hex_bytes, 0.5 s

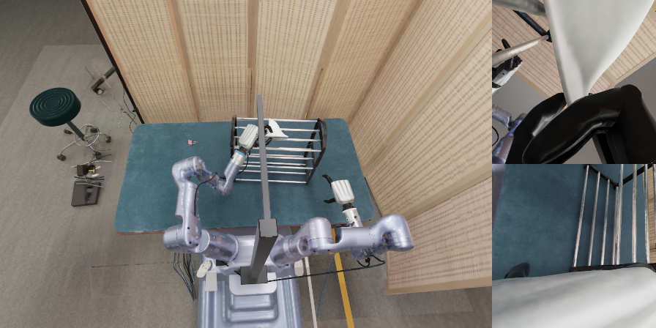R 380 1073 478, -57 72 40, -10 -54 84, 105, tips -16 70 138, -19 160 139, -24 80 84, -36 82 69, -52 83 59. L 120 890 648, 100 1 -4, 4 -72 70, 18, tips 16 97 107, 38 114 136, 33 81 83, 46 84 68, 62 83 58. Camera 1306, 1 87 49, 100 -1 0

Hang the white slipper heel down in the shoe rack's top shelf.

8008008008008008000188008008008008008008008008008008008008008008007FE8057FF80080080051684D7838D080590483B800800800800800800800800800
